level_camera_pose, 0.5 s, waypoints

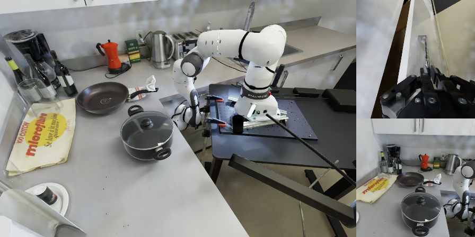R 163 987 1041, 58 49 66, 38 55 -74, 12. Camera 1136, 0 68 73, 100 0 0
R541747510558549566538555426012

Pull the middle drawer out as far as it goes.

R545747502559549564537555425000
